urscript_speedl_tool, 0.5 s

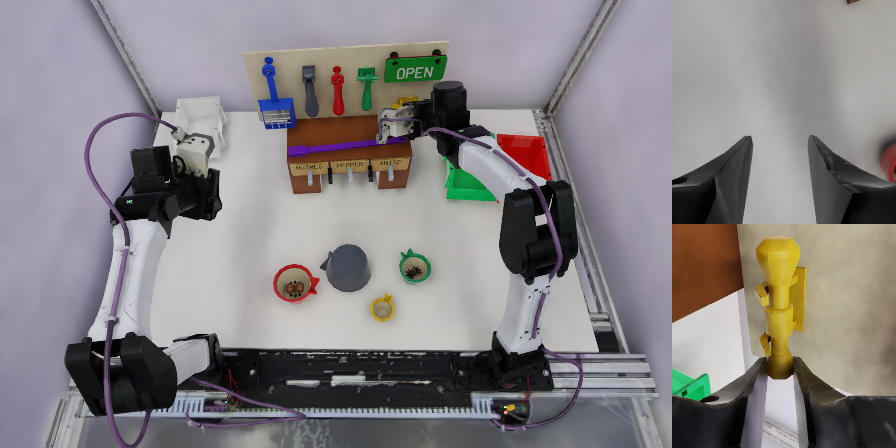R 190 762 740, -31 48 82, -4 -87 50, 20. L -288 756 480, 19 71 68, 96 0 -27, 40. Camera 957, -2 87 49, 100 3 0

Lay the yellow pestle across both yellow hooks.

speedl(in_tool([0.000, -0.001, 0.002, 0.00, 0.00, -0.01]), a=5) # right
rq_move(130) # right
speedl(in_tool([0.044, 0.053, 0.025, -0.06, 0.14, -0.28]), a=5) # left
rq_move(134) # left
